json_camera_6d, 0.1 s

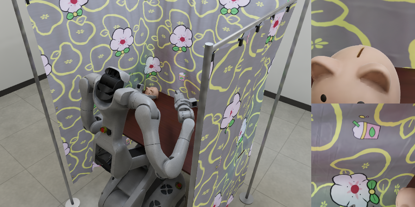R 140 -71 1769, -9 -42 90, 8 90 43, 10. L -58 -70 2169, 42 -8 90, 88 27 -39, 119. Camera 1236, 0 -83 -56
{"right": {"position": [0.140, -0.071, 1.769], "rotation": [0.993, -0.113, 0.046, 0.082, 0.901, 0.426], "gripper": 0.010}, "left": {"position": [-0.058, -0.070, 2.169], "rotation": [0.210, -0.960, -0.184, 0.881, 0.268, -0.390], "gripper": 0.119}}

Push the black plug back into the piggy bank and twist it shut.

{"right": {"position": [0.140, -0.071, 1.769], "rotation": [0.993, -0.113, 0.047, 0.082, 0.901, 0.425], "gripper": 0.011}, "left": {"position": [-0.076, -0.062, 2.139], "rotation": [0.214, -0.961, -0.176, 0.883, 0.267, -0.385], "gripper": 0.120}}
